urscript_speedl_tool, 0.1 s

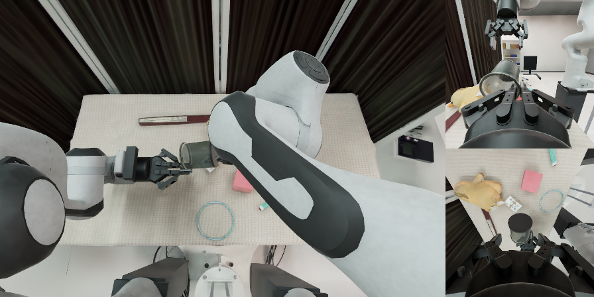R 1 574 237, -42 91 -1, 2 0 -100, 85. L -101 676 192, 100 3 2, 2 0 -100, 6. Camera 848, 1 93 36, 100 -2 0

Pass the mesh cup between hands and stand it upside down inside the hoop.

speedl(in_tool([0.000, 0.000, 0.000, 0.00, 0.00, 0.00]), a=5) # right
rq_move(0) # right
speedl(in_tool([0.004, 0.000, 0.002, 0.00, 0.03, 0.02]), a=5) # left
rq_move(255) # left
